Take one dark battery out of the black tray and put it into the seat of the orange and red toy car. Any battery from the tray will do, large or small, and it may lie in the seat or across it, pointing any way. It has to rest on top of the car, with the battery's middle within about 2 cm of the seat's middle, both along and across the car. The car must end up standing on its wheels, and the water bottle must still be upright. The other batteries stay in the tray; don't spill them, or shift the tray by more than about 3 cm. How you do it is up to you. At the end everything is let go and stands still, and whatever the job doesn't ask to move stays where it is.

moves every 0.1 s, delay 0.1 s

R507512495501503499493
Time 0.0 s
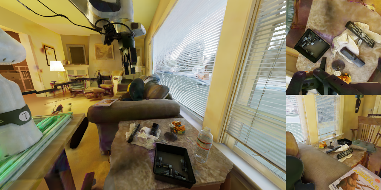C516 R484510363509599493454510588088e378404317

R514525491501506498493
R518531488501508498494
R522537484501510498491
R525539482501510497491
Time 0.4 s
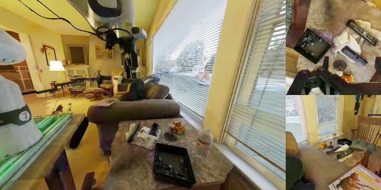C516 R487517361510599494459509591081e382404318

R527541481501511496491
R522532485501509497500
R521532485501509497491
R523533485501510497491
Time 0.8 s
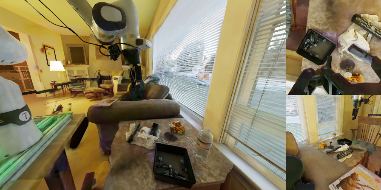C516 R493528357512599496467508594070e391404320

R525537483501511496493
R521531485500509497500
R522533485500509497492
R523534485501509497491
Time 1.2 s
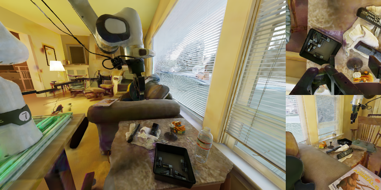C516 R499538353514599496476507597063e401406322

R527537483501510496491
R523530486501509497500
R525532486501509497491
R528534486501510497491
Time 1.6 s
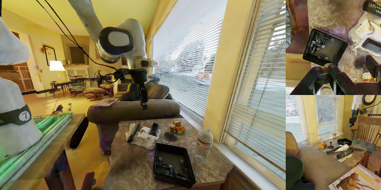C516 R504548349516599496484506599052e410409322

R531538484501511496493
R526532487501509497500
R526534487501509497500
R528535487501509497500
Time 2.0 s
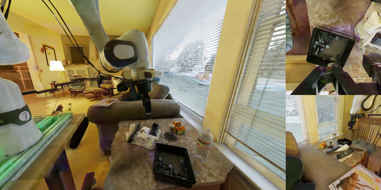C516 R509558345518598496493505600044e421413323

R530539486501510497500
R526532489501508497500
R526535489501508497500
R527537489501509497500
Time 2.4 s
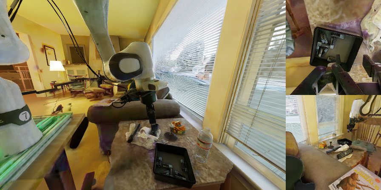C516 R515567342520598497502503600044e431419324

R528541487501510496500
R524534490500508497500
R524537490500508497500
R525537490500508496500
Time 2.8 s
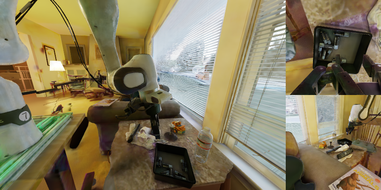C516 R520578338522598497511501599044e439427326

R526537489500508496500
R523534490500507497500
R521531492500505498500
R519526494500504498500
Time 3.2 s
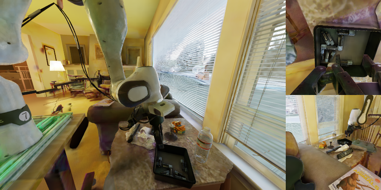C516 R524587336524597496516500599044e446434328

R517521494500503498500
R515518495
R513515495
R512512495
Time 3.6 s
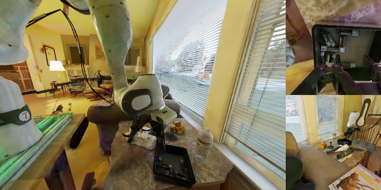C516 R527593335524597495517500599044e450440329

R511511495
R511511495
R510511494
R509509495
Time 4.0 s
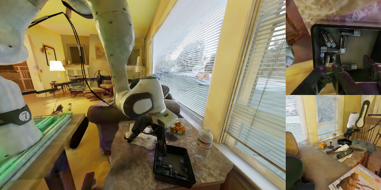C516 R528596334524597495517500599044e452442329

R508506495
R508503496
R507502496
R507501496
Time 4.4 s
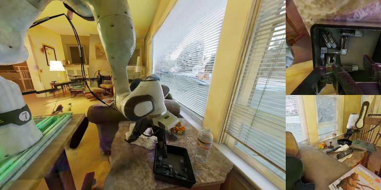C516 R528597334524597495517500598044e453444329

R506501496
R505501497
R504501498
R502501499
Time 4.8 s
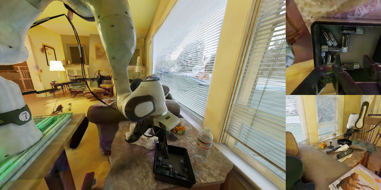C516 R530597333525597495519500598044e453444329

hold
hold
hold
hold
R500512501500500500482
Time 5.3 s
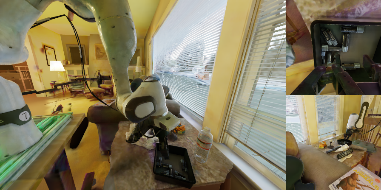C516 R530597333525597495519500598044e454445329

R500525501500501500482
R500524501500501500485
R501529501500500500495
R502528501
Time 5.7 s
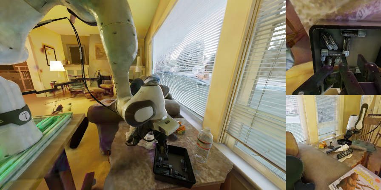C516 R529603333525597496520499598027e455449330

R503524502
R503522501
R503518501
R503513501
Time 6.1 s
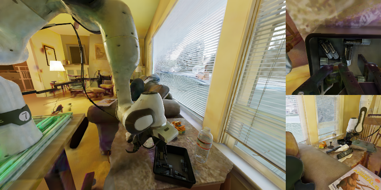C516 R529610333525597496520499598027e458454330

R503511502
R503510502
R502508502
R501508501
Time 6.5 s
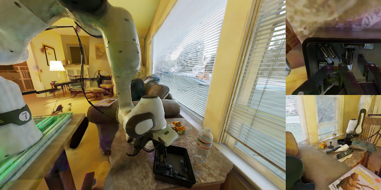C516 R530613333525597496520499598027e459458331

R501508501
R501507501
R501506501
R501504501
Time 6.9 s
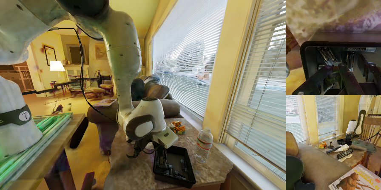C516 R530615333525597496520499598027e460459331

R501502501
hold
hold
hold
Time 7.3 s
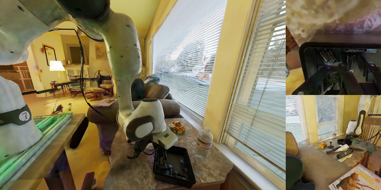C516 R530616333525597496520499598027e460460331

hold
hold
hold
hold
